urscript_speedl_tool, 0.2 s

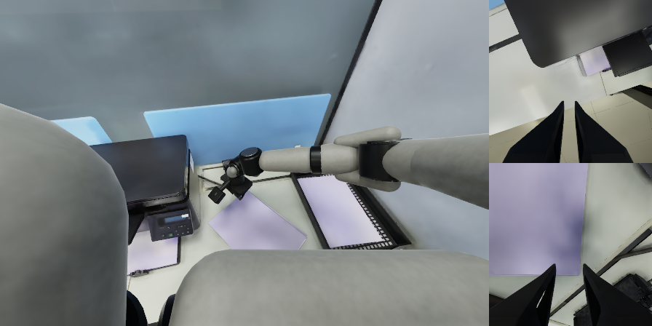R -29 565 374, 1 100 -1, -72 1 69, 37. L -510 304 125, 3 97 25, 99 1 -15, 14. Base. Camera 637, 0 72 69, 100 0 0

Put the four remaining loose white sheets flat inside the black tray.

speedl(in_tool([0.001, 0.021, 0.028, 0.00, 0.00, 0.00]), a=5) # right
rq_move(147) # right
speedl(in_tool([0.000, 0.000, 0.000, 0.00, 0.00, 0.00]), a=5) # left
rq_move(215) # left
set_base([0.000, 0.000, 0.00])
